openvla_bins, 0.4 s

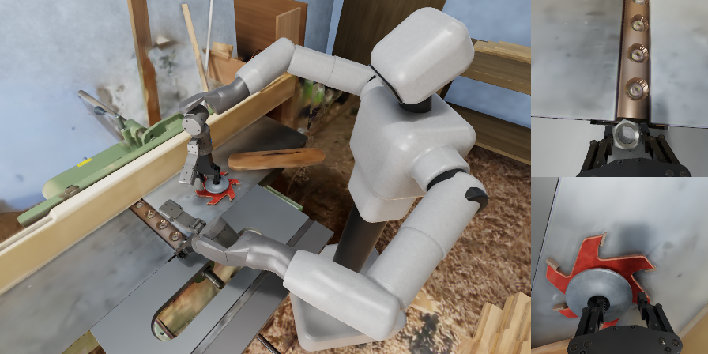R -199 12 981, -1 70 72, -98 -15 14, 42. L -238 199 810, -57 26 78, 53 -61 58, 35. Camera 758, 0 -69 -72

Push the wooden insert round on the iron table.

128 123 122 128 128 128 158 128 128 128 128 128 128 0
